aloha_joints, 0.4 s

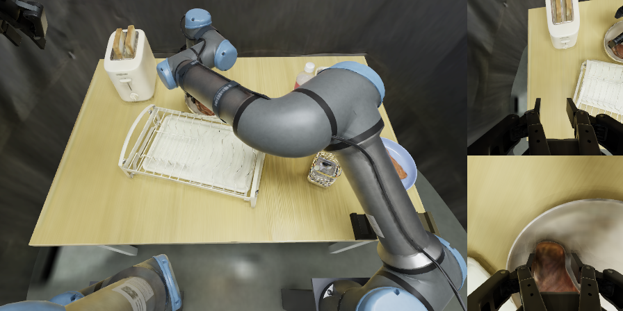R joints -53 -146 -51 -72 98 4, 720 117 20, -8 11 -99, 53 -84 -13, 53. L joints -67 -79 -89 -83 93 24, 491 386 443, 27 17 -95, 0 -98 -18, 38. Camera 65 -11 745, 48 0 -88, -1 -100 0
[-1.163, -1.383, -1.550, -1.452, 1.623, 0.422, 0.43, -0.923, -2.555, -0.888, -1.261, 1.710, 0.069, 0.61]

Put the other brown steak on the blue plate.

[-1.163, -1.383, -1.550, -1.452, 1.623, 0.422, 0.44, -0.923, -2.557, -0.894, -1.254, 1.711, 0.069, 0.15]
